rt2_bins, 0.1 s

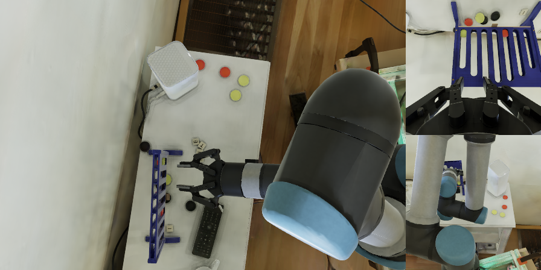R 488 -73 238, 87 -19 -45, 21 98 -1, 40. Camera 440 -107 1088, -1 -6 -100, -98 18 0

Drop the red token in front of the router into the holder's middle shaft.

0 121 113 118 131 142 128 134
